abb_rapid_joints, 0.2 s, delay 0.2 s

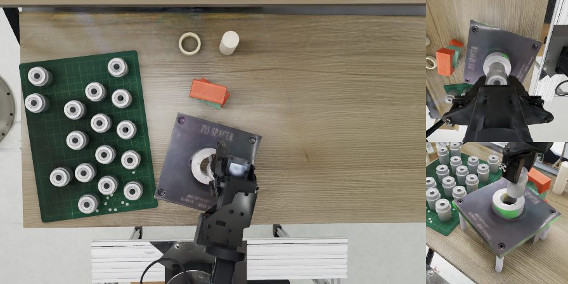R joints -14 -14 23 7 81 75, 233 -37 180, 1 8 -100, -100 1 -1, 30. Camera 311 2 866, -5 -5 -100, -1 -100 5
MoveAbsJ [-13.9,-14.1,23.2,6.5,81.4,75.1], vmax, fine, tool0;
g_MoveTo 29.6;

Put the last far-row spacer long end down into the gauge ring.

MoveAbsJ [-12.1,-15.2,25.2,6.9,79.7,76.7], vmax, fine, tool0;
g_MoveTo 0.0;
